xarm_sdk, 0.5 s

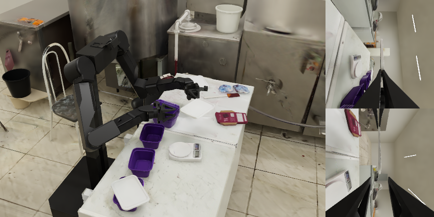R 463 -48 203, 91 42 0, 0 0 100, 38. L 547 142 199, 62 -79 0, 0 1 100, 4. Camera 934 -1451 1240, -29 77 -56, 93 36 0
right.set_servo_cartesian([463.1, -47.8, 202.7, 89.9, -0.3, 115.0])
right.set_gripper_position(325)
left.set_servo_cartesian([546.8, 141.8, 199.3, 89.9, 0.4, 38.3])
left.set_gripper_position(32)

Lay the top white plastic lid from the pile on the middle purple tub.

right.set_gripper_position(333)
left.set_servo_cartesian([554.0, 125.3, 201.7, 90.1, 0.0, 36.8])
left.set_gripper_position(0)
